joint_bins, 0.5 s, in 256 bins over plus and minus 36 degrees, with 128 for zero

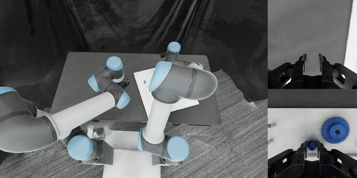R joints -195 -66 110 -135 -90 -31, 572 -268 32, 1 0 -100, 27 -96 0, 20. L joints -225 -96 127 -121 -90 -61, 372 71 138, 0 0 -100, 28 -96 0, 27. Camera -92 -42 1046, 46 2 -89, 1 -100 -2

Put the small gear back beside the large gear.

128 128 127 129 128 128 100 128 128 128 128 128 128 81
